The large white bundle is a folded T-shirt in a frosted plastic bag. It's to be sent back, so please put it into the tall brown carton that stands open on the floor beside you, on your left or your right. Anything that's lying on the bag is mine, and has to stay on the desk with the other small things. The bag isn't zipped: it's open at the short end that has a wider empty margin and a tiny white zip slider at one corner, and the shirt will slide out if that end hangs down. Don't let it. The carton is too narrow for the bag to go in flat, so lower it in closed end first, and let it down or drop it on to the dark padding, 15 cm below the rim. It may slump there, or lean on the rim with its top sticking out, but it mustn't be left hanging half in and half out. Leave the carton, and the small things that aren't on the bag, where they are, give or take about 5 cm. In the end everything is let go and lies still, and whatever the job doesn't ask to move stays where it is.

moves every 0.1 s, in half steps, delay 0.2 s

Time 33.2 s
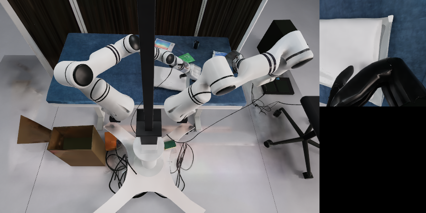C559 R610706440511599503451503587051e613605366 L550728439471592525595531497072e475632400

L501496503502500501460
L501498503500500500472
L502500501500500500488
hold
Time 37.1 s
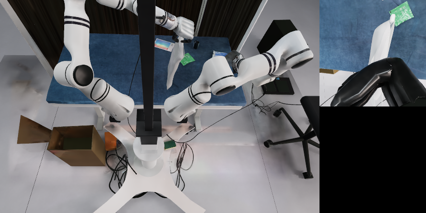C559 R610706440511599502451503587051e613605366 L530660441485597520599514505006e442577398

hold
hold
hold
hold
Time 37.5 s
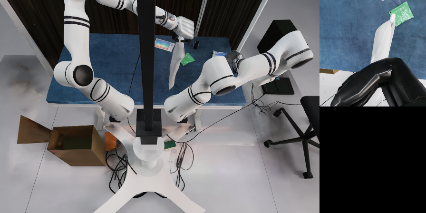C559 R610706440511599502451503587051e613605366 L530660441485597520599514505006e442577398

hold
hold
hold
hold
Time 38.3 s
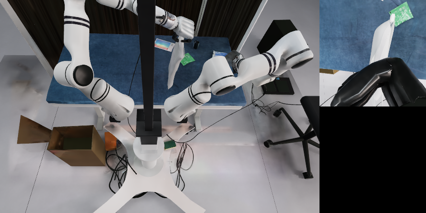C559 R610706440511599502451503587051e613605366 L530660441485597520599514505006e442577398

hold
hold
hold
hold
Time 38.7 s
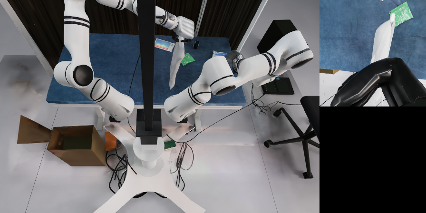C559 R610706440511599502451503587051e613605366 L530660441485597520599514505006e442577398

hold
hold
hold
hold
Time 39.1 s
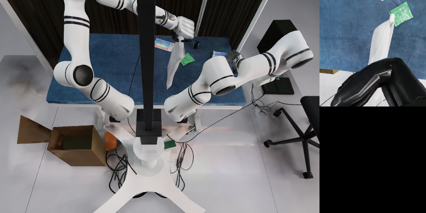C559 R610706440511599502451503587051e613605366 L530660441485597520599514505006e442577398

hold
hold
hold
hold
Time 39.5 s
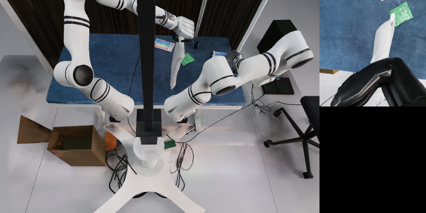C559 R610706440511599502451503587052e613605366 L530660441485597520599514505006e442577398

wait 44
L473500504500494500499
L446500507500488500499
L427500513500486500499
L424500514500486500499
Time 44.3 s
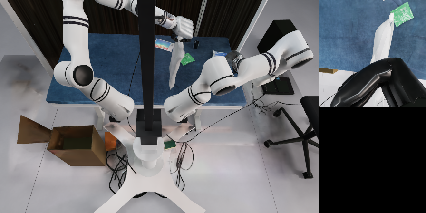C559 R610706440511599502451503587052e613605366 L527660441485597520599514508006e440576397

L424500514500486500499
L425500512502486501499
L425500512502486501499
L426500511500486500499
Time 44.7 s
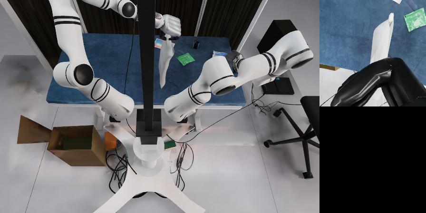C559 R610706440511599502451503587052e613605366 L513660443483597518598514517006e432572393

L425500510500486500499
L426500508500486500499
L425500505500486500499
L425502505500486500499
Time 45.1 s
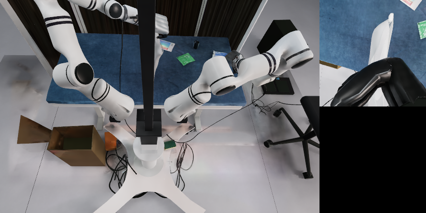C559 R610706440511599502451503587052e613605366 L498659445482597517596514526006e423570389

L427500504500486500499
L427500502500484500499
L427500502500484500499
L425500501500486500499
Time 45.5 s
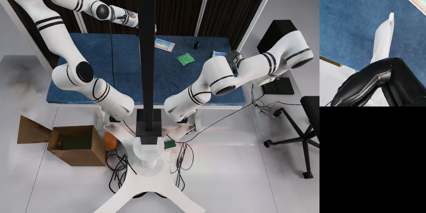C559 R610706440511599502451503587052e613605366 L484659446480597515593514535006e415569383

L426500499500486500499
L426502494498486499499
L426502494498486499499
L426502494499486502499
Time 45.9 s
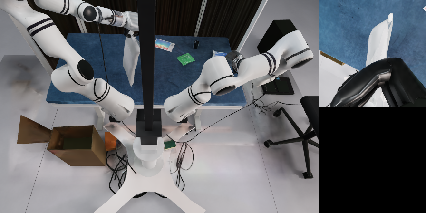C559 R610706440511599502451503587052e613605366 L469659447479597513589513545006e407569376

L427504493499486502499
L426504490500486500499
L424504489500484500499
L425504487499484502499
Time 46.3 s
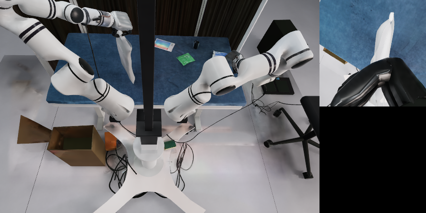C559 R610706440511599502451503587052e613605366 L455659446478597511584513553006e399571369

L429502485497484501499
L428502482497484501499
L427504479500484500499
L428506477500484500499
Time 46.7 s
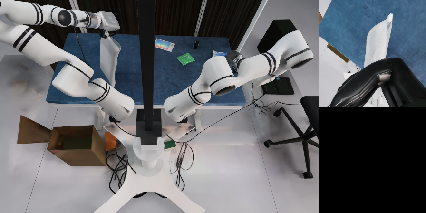C559 R610706440511599502451503587052e613605366 L440659444477597508577513562006e393574359

L432506475498482499499
L433504473498482499499
L435504470498482499499
L436504468498482499499
